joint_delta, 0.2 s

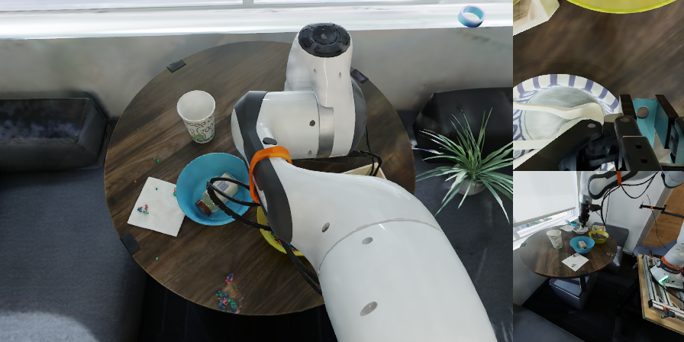R joints -41 29 39 -95 -21 126 9, 697 -94 112, 13 0 -99, 9 100 2, 21. Camera 275 -13 796, 46 1 -89, 1 -100 0

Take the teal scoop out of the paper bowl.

R556500465485463546636479
